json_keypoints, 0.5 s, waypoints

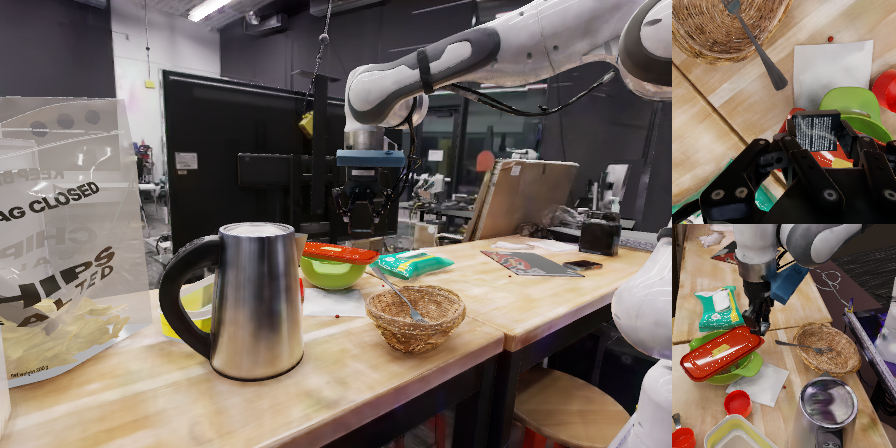R 554 100 181, -1 -2 -100, 63 77 -2, 46. Camera -21 618 323, 78 -60 -17, -61 -79 4
{"arm": {"points": [555.3, 102.3, 301.2, 533.6, 74.2, 181.9, 575.3, 125.2, 180.5]}}

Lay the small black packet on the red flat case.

{"arm": {"points": [644.4, 89.8, 293.8, 638.1, 78.6, 173.8, 650.2, 101.5, 173.8]}}
